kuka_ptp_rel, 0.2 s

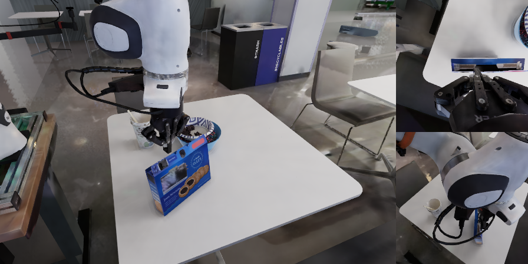R joints -29 19 -6 -115 5 130 26, 485 -326 196, -4 8 -100, 91 42 0, 0. Camera 401 -761 553, 29 76 -57, 94 -35 1

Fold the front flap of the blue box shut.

PTP_REL {A1 -0.87, A2 1.92, A3 0.22, A4 2.99, A5 1.22, A6 -3.42, A7 -0.97}
GRIP(0.1)
